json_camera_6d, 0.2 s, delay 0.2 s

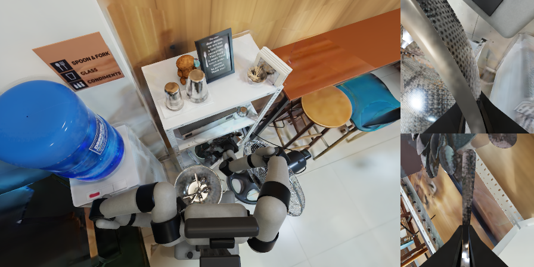R 177 27 1200, 19 -59 78, -69 -65 -32, 6. L -112 392 1160, 19 0 98, -75 64 14, 12. Camera 680, 1 -36 -93
{"right": {"position": [0.177, 0.027, 1.200], "rotation": [-0.700, 0.475, 0.532, -0.688, -0.650, -0.324], "gripper": 0.006}, "left": {"position": [-0.112, 0.392, 1.160], "rotation": [0.632, 0.765, -0.123, -0.751, 0.644, 0.144], "gripper": 0.012}}

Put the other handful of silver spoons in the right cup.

{"right": {"position": [0.172, -0.019, 1.262], "rotation": [-0.453, 0.683, 0.574, -0.871, -0.477, -0.119], "gripper": 0.000}, "left": {"position": [-0.110, 0.391, 1.160], "rotation": [0.630, 0.767, -0.124, -0.752, 0.642, 0.150], "gripper": 0.000}}
